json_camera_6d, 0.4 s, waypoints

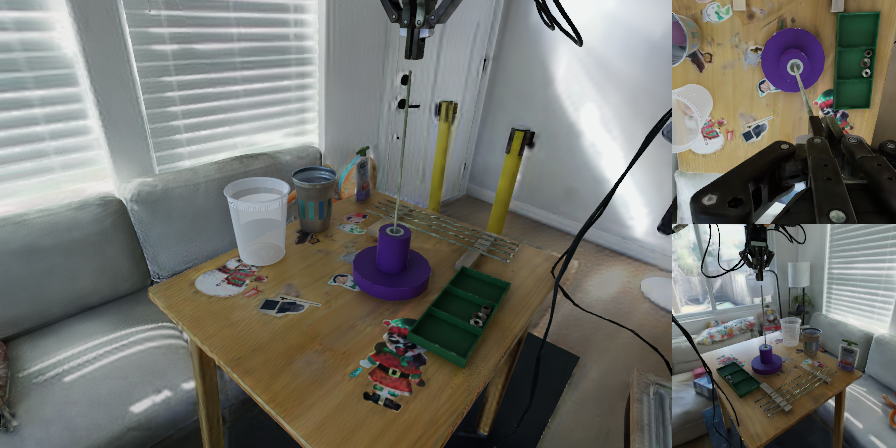R 106 -235 528, -1 87 48, 77 31 -55, 7. Camera 424, 2 -88 -48
{"arm": {"position": [0.106, -0.235, 0.528], "rotation": [0.633, -0.369, 0.681, 0.774, 0.314, -0.549], "gripper": 0.007}}

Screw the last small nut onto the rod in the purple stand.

{"arm": {"position": [0.103, -0.229, 0.533], "rotation": [0.631, -0.365, 0.685, 0.776, 0.316, -0.546], "gripper": 0.000}}
